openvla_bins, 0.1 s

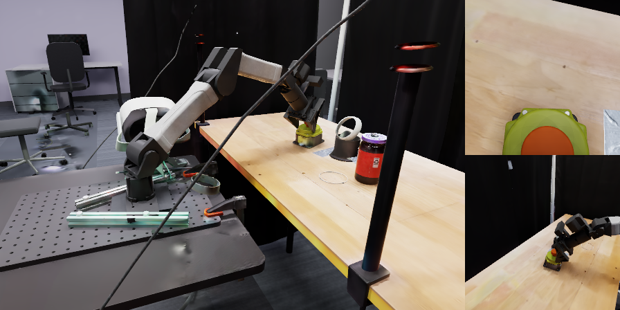R 262 -98 1144, 56 45 69, 65 27 -71, 69. Camera 398, 0 -93 -37

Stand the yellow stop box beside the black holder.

128 129 129 128 127 128 255
